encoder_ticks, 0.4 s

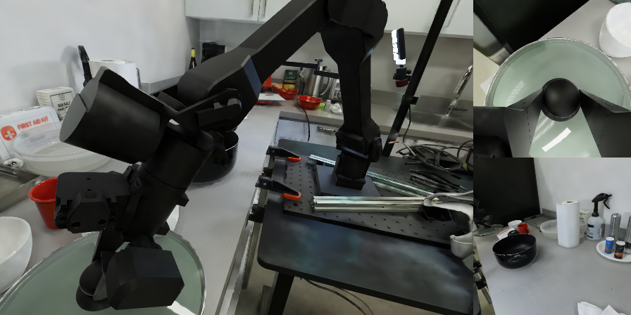R joints 50 126 91 -20 3 5, 362 409 122, 42 40 -82, 69 -72 0, 40. Camera 187 549 380, 17 -87 -46, -97 -23 8
2613,3485,3079,1826,2088,2100,40

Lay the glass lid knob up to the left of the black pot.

2601,3532,3025,1936,2050,2051,0
